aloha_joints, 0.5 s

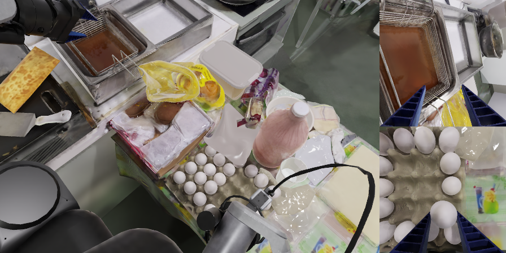R joints -77 -36 78 -120 -48 91 13, 331 -39 74, 41 -1 -91, -2 -100 0, 44. L joints 115 85 95 -93 -39 -26 -129, 351 653 338, 71 26 -66, 71 -27 65, 64. Camera 153 -3 821, 33 35 -88, 73 -69 0
[2.002, 1.485, 1.658, -1.622, -0.688, -0.462, -2.254, 0.62, -1.342, -0.634, 1.356, -2.093, -0.845, 1.581, 0.231, 0.43]

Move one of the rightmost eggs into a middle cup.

[2.002, 1.485, 1.658, -1.622, -0.688, -0.462, -2.254, 0.62, -1.330, -0.496, 1.407, -1.939, -0.787, 1.544, 0.238, 0.29]
